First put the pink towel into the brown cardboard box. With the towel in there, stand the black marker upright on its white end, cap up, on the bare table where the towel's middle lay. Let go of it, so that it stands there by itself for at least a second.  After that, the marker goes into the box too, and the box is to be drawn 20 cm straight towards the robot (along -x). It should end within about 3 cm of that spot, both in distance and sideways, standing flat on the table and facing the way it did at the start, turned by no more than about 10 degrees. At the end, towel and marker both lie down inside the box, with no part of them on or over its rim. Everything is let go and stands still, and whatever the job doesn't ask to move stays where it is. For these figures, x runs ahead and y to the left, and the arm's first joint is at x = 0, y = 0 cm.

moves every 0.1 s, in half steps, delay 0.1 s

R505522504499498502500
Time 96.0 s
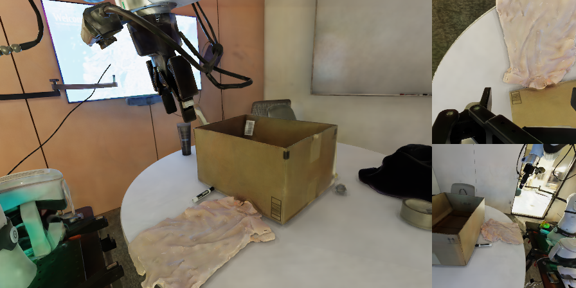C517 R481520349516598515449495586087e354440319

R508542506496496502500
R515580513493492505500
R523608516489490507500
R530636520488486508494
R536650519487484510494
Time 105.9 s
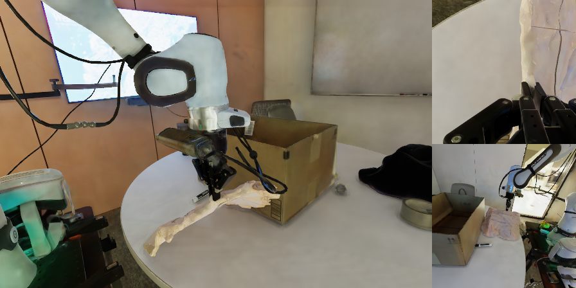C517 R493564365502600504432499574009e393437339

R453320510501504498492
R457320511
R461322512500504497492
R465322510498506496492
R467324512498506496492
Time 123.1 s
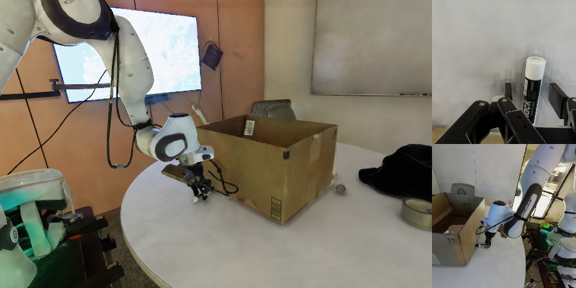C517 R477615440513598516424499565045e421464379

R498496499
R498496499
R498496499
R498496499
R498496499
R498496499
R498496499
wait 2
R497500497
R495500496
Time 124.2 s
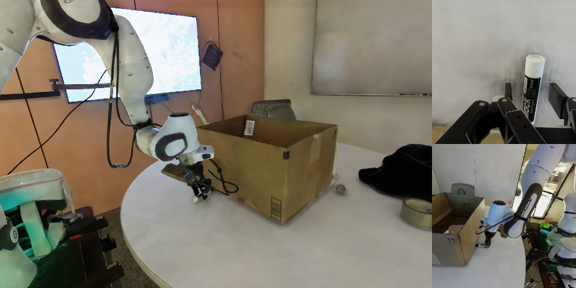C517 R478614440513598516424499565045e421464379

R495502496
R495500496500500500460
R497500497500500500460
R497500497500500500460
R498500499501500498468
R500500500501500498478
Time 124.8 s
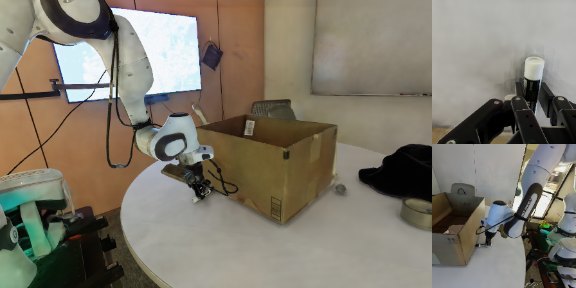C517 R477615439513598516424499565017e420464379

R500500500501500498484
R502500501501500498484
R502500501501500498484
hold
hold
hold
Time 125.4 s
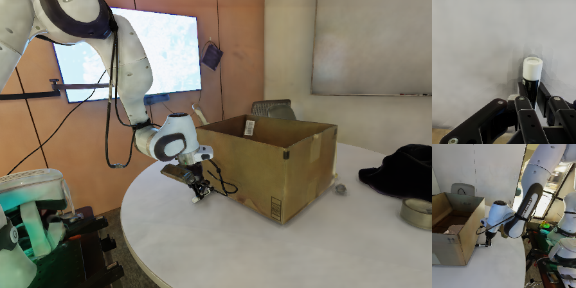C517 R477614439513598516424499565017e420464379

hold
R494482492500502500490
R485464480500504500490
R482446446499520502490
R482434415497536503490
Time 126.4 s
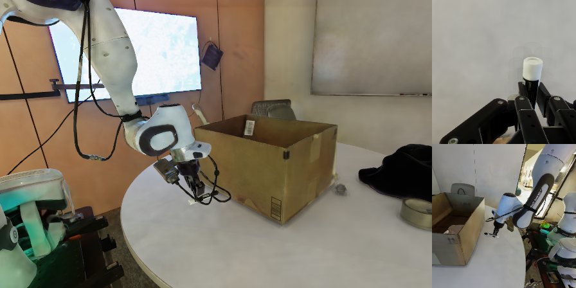C517 R478604414518598507458501591017e412453372

R515498369502578501490
R515512385501572498490
R516522399503564497490
R511538434503546497490
R508554460503530497490
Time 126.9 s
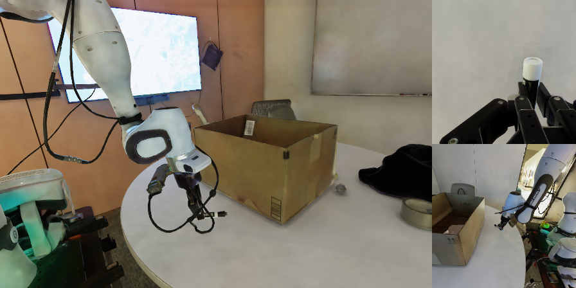C517 R481606391520598500501500600017e410451370

R508556478501518498490
R509554489500512500490
R509542495500508500490
R514530501
R516520506500504500520
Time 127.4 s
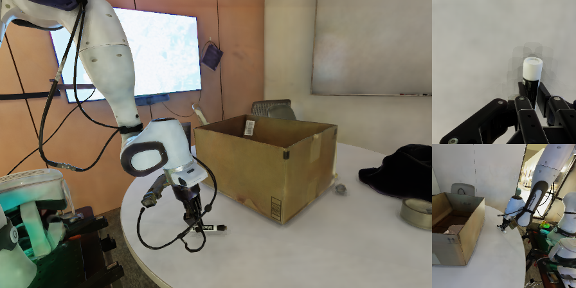C517 R480612388521598498508501600017e414454372

R516516506502504501520
R516514506502504501520
R515514504502504501511
R512512502
R507510501
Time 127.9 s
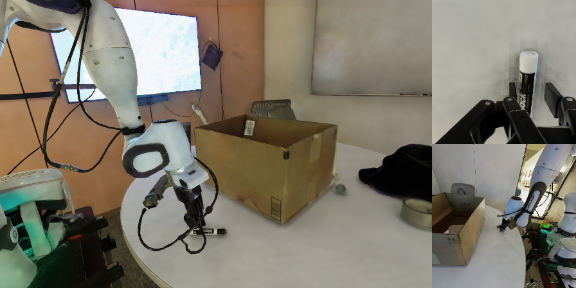C517 R481613389521598498511499599037e415456373

R503506500
hold
hold
hold
hold
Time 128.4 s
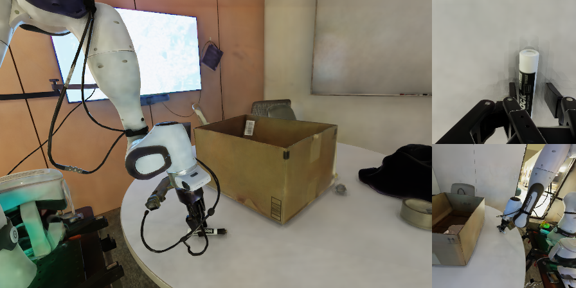C517 R482615389521598498510500600037e417457374

hold
R501490498501500514500
R504484498501500527500
R514480499506500546500
R524476499508500559500
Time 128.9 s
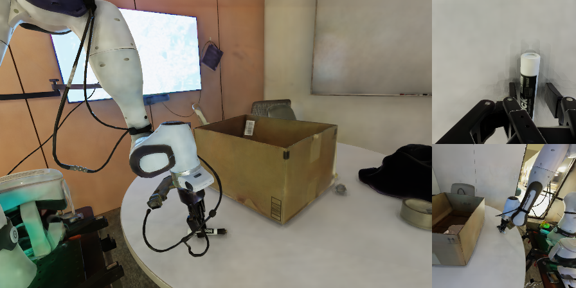C517 R481615388509600498509501600037e419457370

R530476499509500567500
R531484500510500570500
R527498504506500562500
R525516508505500553500
R516536508501500543500
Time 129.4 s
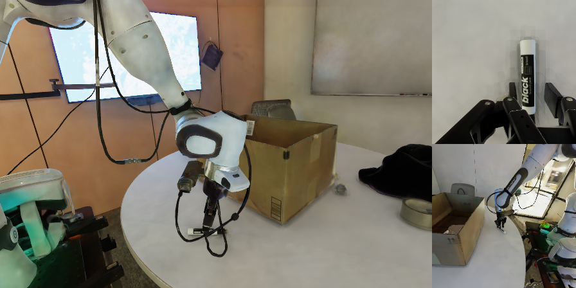C517 R485609387468594504509499600037e428460361

R514544509500500534500
R511538506498500522500
R509528502497500513500
R506518499496500505500
R503510500
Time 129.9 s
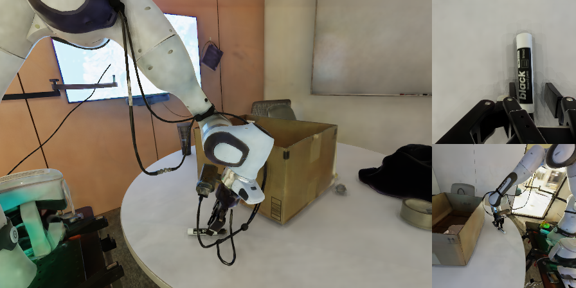C517 R487613388455589506508498600037e436468362

R500506497
R499504494
R499506494
R499506494
R499504494
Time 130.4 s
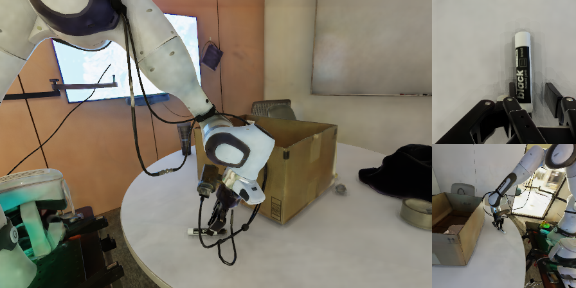C517 R487614389454589505508498600037e437469362

R502502494
R502500494
R501500496
hold
hold
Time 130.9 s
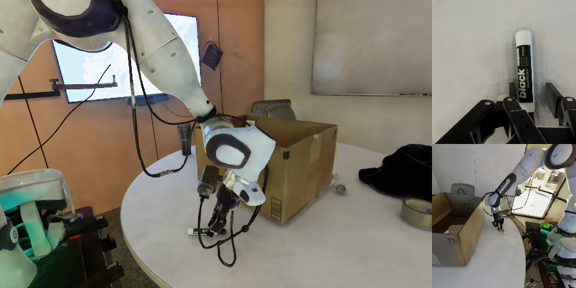C517 R487614388454589505509499600037e437469362

hold
R500500497497498500464
R500500497499500502464
R500500500500500500467
R501500498500500500477
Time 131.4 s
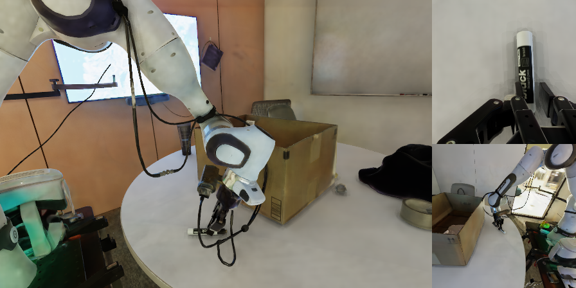C517 R487614388454589504509500600017e437469362

R500500500500500500484
R500500500500500500484
R500500500500500500484
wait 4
R502478501491502495490
R503456503483506489490
R503434505468512482490
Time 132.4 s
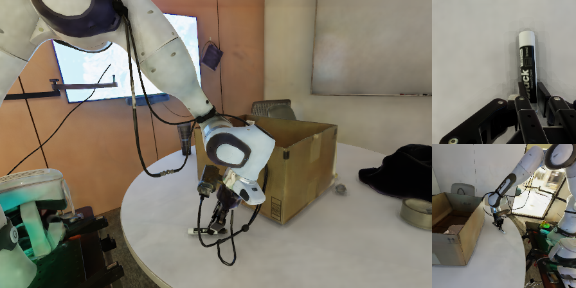C517 R487613388455589501510504599017e435468364

R501414508461518475490
R492412509451522468490
R483416504447526464490
R479428501447530461490
R478438498448532460490
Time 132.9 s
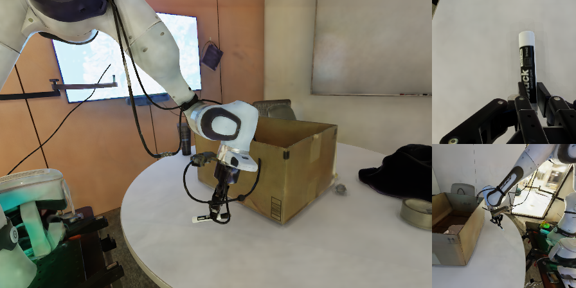C517 R490600390472593476526532591017e425462371

R479448493450532456490
R479454491451530452490
R479460491455528450490
R478466489458528447490
R475472490463526444490
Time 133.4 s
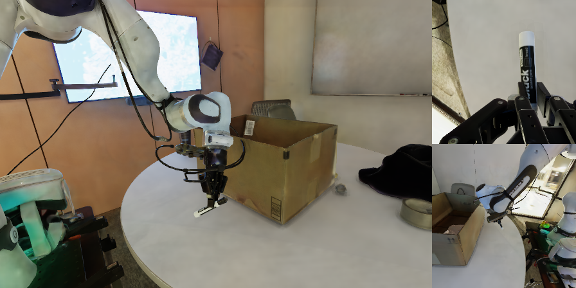C517 R490592390494585448555546569017e413459380

R475476487466524441490
R473484486467520439490
R474492484470518436490
R474502484473516436490
R477508484474514434490
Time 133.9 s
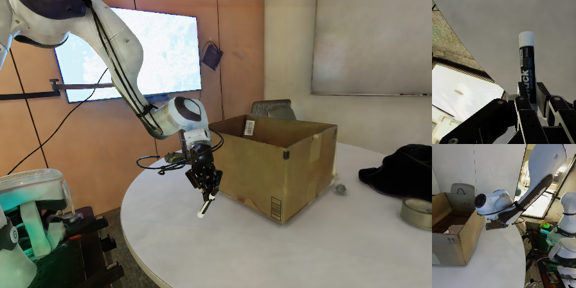C517 R488588389520568430581530551017e402460388

R478514482477512440490
R481518485479508444490
R484530484484506456490
R489540485488504467490
R493544484491502482490
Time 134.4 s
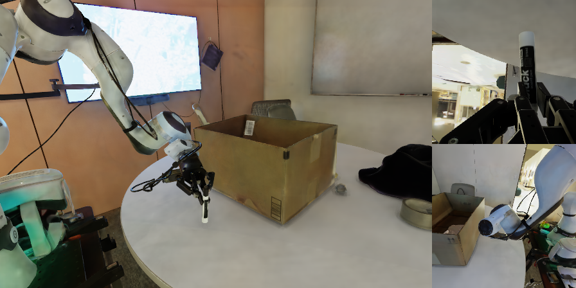C517 R485590389537548421590504544017e394467398

R497542487495502493490
R500530490
R499522494
R497516497503500505490
R494512498503500505490
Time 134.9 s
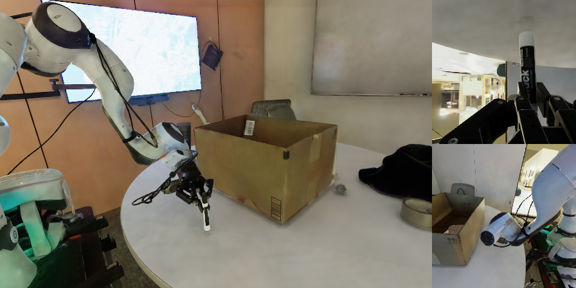C517 R485594387539543419590500543017e392473403

R493512496504500508490
R491512495504500508490
R491514495504500508490
R491512495504500508490
R491510495502500507490
R491508498502502507490
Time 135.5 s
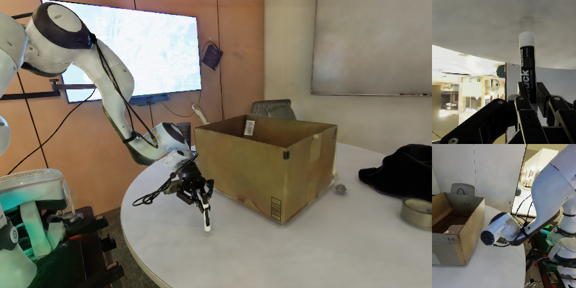C517 R485595387539544419590500544017e393473403

R493504499
R493502502
R493498502
R496496502
R496496502
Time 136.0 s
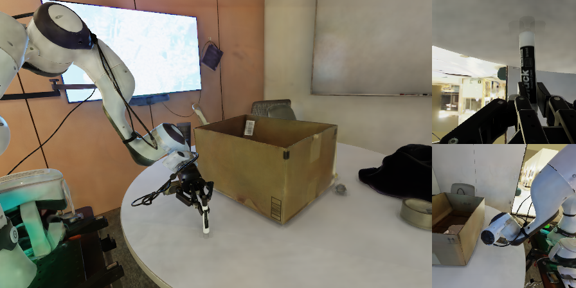C517 R485596387538545419590502543017e393473403

hold
hold
hold
hold
hold
hold
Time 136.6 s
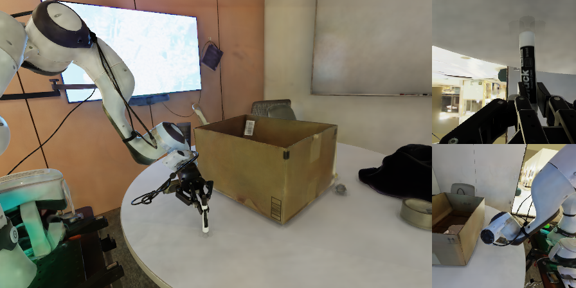C517 R484596387537546419590502543017e393472402

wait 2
R500502500
R500506500
R500510500
R503514500
R503516500
R506518499
R506520499
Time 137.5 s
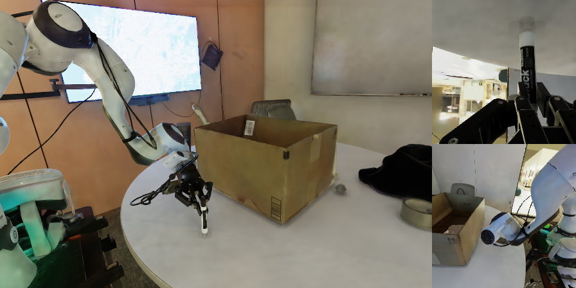C517 R483597387536547419590503543017e394473402

R507522501
R509524502
R509526502
R512528502
R515528504
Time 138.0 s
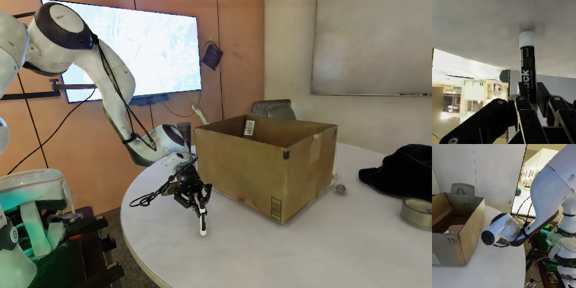C517 R483598386536547419591504542017e394473402

R516530506499498494490
R515530507499498494490
R516532508499498494490
R516536508499498494490
R500500500500500500490
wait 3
R500500500500500500540
R500500500500500500540
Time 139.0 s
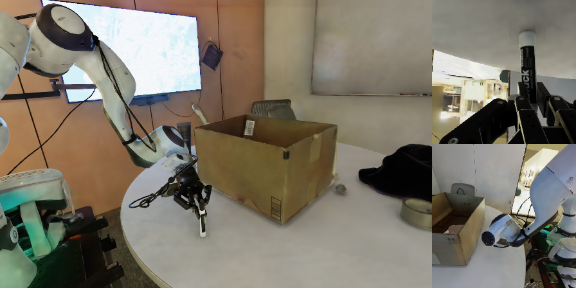C517 R482599386536547419591504542017e394474403

R500500500500500500540
R503500500500500500540
R503500500498498499540
R503498500498498499531
R503498500498498499522
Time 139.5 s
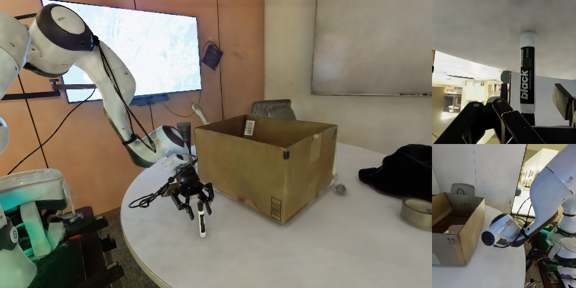C517 R482599386535547419591505542062e394474403

R503498500498498499513
hold
hold
hold
hold
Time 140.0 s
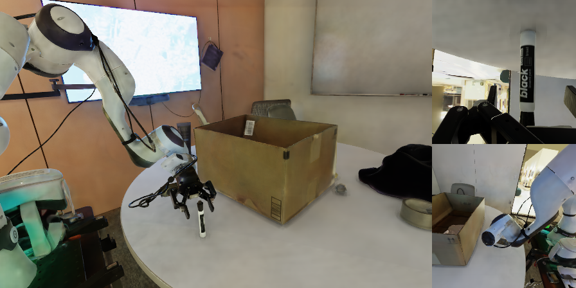C517 R482599386535546419591505542076e394474403

hold
R503502500
R503502500
R504502501
R504502498
R505502497
R507502495
R507502495
R505502497
R504502498
hold
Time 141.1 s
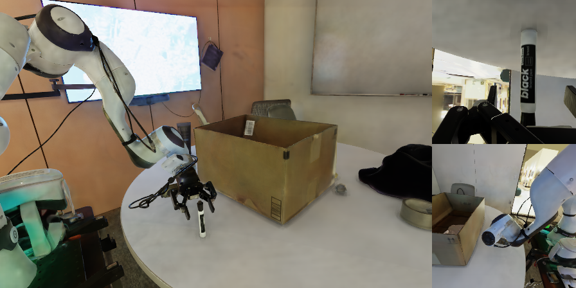C517 R482599385535546419591504542076e394474403

hold
hold
hold
hold
hold
R500500500500502500460
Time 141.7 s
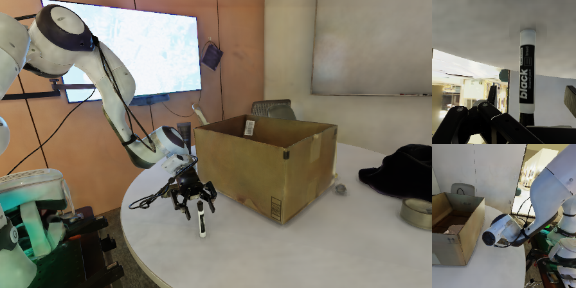C517 R483599385536546419590505543076e394474403

R500500500500502500460
R500500500500502500460
R500500500500502500460
R500500500500502500460
R500500500500502500460
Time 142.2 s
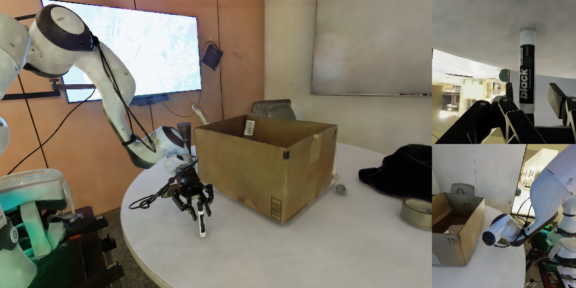C517 R483599385536546419590505543034e394474403

R499500502500500500466
R500500503500500500476
R500500503500500500483
R500500503500500500484
R500500503500500500484
